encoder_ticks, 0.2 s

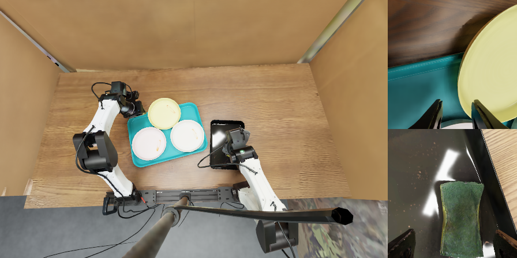R joints 12 61 34 -46 12 35, 220 -246 85, 36 -16 -92, -42 -91 -1, 65. L joints 4 115 87 -51 17 -6, 424 226 88, 21 -29 -93, 8 -95 31, 22. Camera 23 -49 940, 33 0 -94, -3 -100 -2
2179,2741,2435,1528,2186,2449,65,2094,3352,3038,1466,2244,1977,22

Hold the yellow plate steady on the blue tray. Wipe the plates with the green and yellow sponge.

2150,2806,2361,1645,2177,2414,64,2074,3389,2992,1542,2239,1960,22
